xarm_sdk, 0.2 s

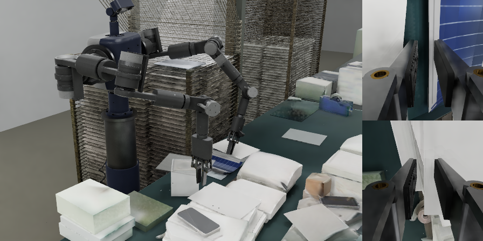R 535 -309 169, 0 0 -100, 93 -36 0, 18. L 522 268 50, -15 -43 -89, -28 -85 46, 16. Camera 943 -1677 951, -32 88 -34, 94 34 0
right.set_servo_cartesian([534.8, -309.1, 169.5, -180.0, -0.1, 68.6])
right.set_gripper_position(204)
left.set_servo_cartesian([521.9, 267.6, 50.2, 152.8, 0.3, -18.2])
left.set_gripper_position(180)

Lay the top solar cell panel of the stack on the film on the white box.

right.set_servo_cartesian([535.8, -308.3, 167.4, -180.3, -0.1, 68.7])
right.set_gripper_position(221)
left.set_servo_cartesian([521.9, 267.8, 50.2, 152.7, 0.4, -18.2])
left.set_gripper_position(200)
